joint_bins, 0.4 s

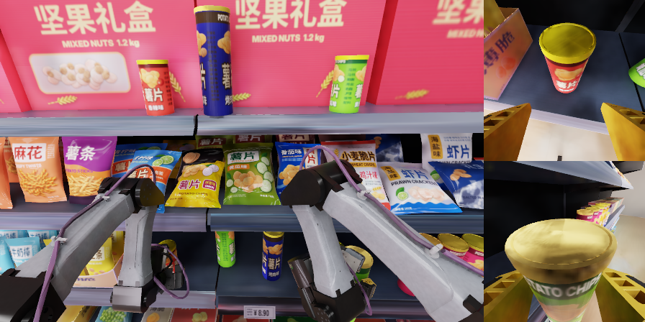R joints 31 165 43 75 76 46, 317 -275 -141, 64 -74 -18, -76 -65 1, 69. L joints -2 177 56 83 -10 -8, 397 294 -259, 78 14 -61, 18 -98 0, 92. Camera -132 -6 385, 91 5 -40, 4 -100 -2

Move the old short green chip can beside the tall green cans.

128 128 128 128 128 128 160 131 131 152 117 130 132 255
